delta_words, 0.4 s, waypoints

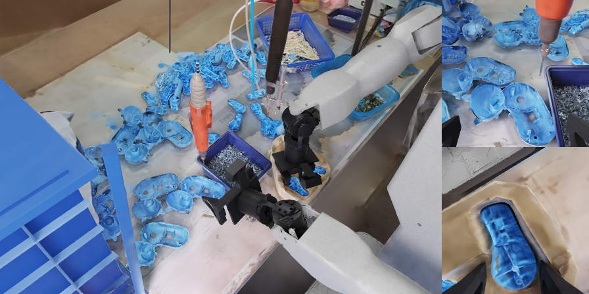R 197 892 598, 7 98 -16, -95 2 -31, 44. L -7 791 509, -69 38 62, 67 1 74, 89. Camera 927, 0 78 63, 100 0 0

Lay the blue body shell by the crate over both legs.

R right 1 up 10 tipaway 0 close 1 L left 5 down 2 near 7 tipnear 1 tipright 2 close 1
